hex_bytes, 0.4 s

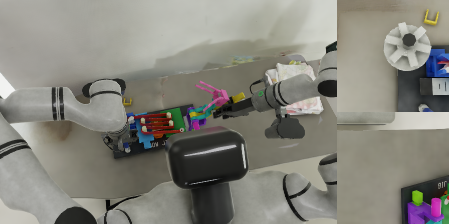R 155 737 389, -52 83 17, -85 -49 -18, 28. L -128 771 318, -4 98 17, 98 0 21, 22. Camera 870, 0 88 48, 100 0 0

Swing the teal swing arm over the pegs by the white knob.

7FE7FD85C800800800919800800800800800800A20
